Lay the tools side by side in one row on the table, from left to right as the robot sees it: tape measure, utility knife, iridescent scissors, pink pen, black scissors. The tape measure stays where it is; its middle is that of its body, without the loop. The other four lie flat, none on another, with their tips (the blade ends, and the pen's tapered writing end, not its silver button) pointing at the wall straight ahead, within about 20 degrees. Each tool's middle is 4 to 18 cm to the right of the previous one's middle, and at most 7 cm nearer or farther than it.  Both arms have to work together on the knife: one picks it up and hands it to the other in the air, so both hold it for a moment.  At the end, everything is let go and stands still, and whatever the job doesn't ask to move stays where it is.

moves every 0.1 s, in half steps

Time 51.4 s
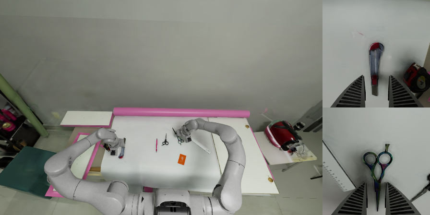C549 R545807435485593534410500457041e603685352 L423792395498596527400498498052e393664311

L506476497
L506478500
R497502500 L506482500
L504486499
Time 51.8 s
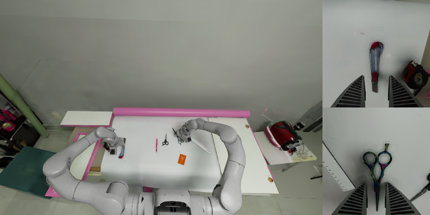C549 R545807435484593534410500457041e603685352 L423788395498596527400498498052e393663310

L504486499
L504486499
L504490499
R500502500 L504494499
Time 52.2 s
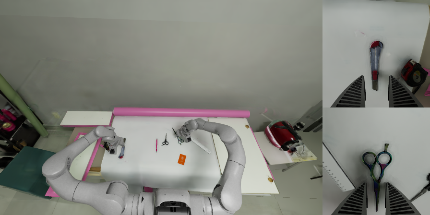C549 R545808435484593534410500457041e603685352 L423786395498596527400498498052e393662309

R500504500 L504498499
L504500499
L504500499
L504500499
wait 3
